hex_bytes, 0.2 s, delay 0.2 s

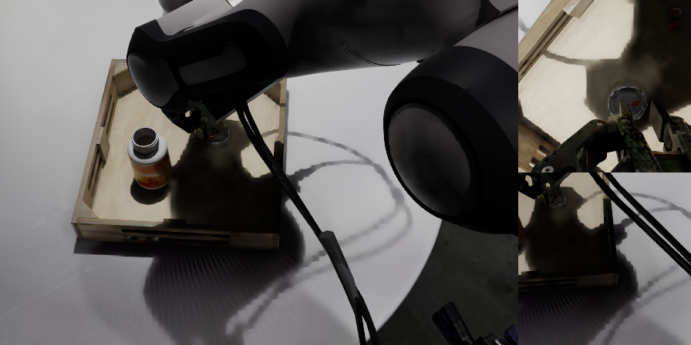R -74 773 592, 1 100 -1, -78 0 -63, 25. Camera 806, 0 83 55, 100 0 0

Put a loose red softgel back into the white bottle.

8C78737E3800800800B4C
